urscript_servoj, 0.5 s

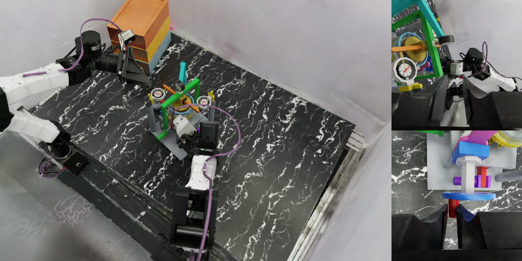R joints 30 81 43 -11 -27 -47, 277 -88 94, 29 68 -68, 95 -15 26, 15. L joints -8 65 46 10 48 -61, 294 111 298, 54 -84 -11, -27 -29 92, 26. Camera -167 -423 1105, 42 31 -85, 60 -80 1
servoj([0.5249, 1.4101, 0.7581, -0.1999, -0.4681, -0.8238]) # right
rq_move(213) # right
servoj([-0.1444, 1.1415, 0.8064, 0.1673, 0.8390, -1.0615]) # left
rq_move(182) # left

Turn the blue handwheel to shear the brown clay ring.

servoj([0.5642, 1.3294, 0.7877, -0.3024, -0.4399, -0.7930]) # right
rq_move(231) # right
